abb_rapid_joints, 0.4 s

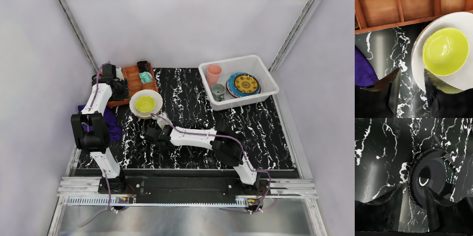R joints 69 121 92 -54 48 38, 246 26 79, 73 -19 -66, 25 -82 52, 32. L joints 4 103 86 -42 8 -8, 430 308 142, 53 -10 -84, 11 -98 19, 32. Camera -186 23 975, 51 1 -86, 1 -100 -1
T_ROB_R: MoveAbsJ [69.2,121.2,92.3,-54.1,48.4,37.6], vmax, fine, tool0;
T_ROB_R: g_MoveTo 32.4;
T_ROB_L: MoveAbsJ [4.2,103.1,86.3,-41.5,8.0,-7.6], vmax, fine, tool0;
T_ROB_L: g_MoveTo 31.7;

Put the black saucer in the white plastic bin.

T_ROB_R: MoveAbsJ [69.2,123.9,93.7,-57.3,52.9,38.1], vmax, fine, tool0;
T_ROB_R: g_MoveTo 33.1;
